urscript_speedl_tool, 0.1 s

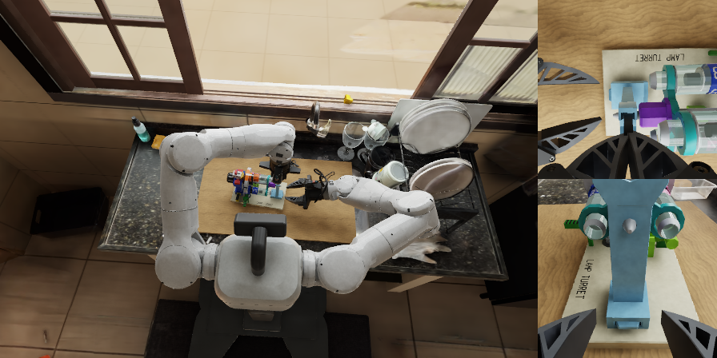R 97 1148 543, -89 43 15, 17 1 98, 46. L 50 1042 553, 0 100 0, -98 0 18, 6. Camera 1209, 1 88 47, 100 -1 0

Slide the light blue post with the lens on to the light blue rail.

speedl(in_tool([0.000, 0.000, 0.000, 0.00, 0.00, 0.00]), a=5) # right
rq_move(124) # right
speedl(in_tool([0.000, 0.000, 0.000, 0.00, 0.00, 0.00]), a=5) # left
rq_move(203) # left
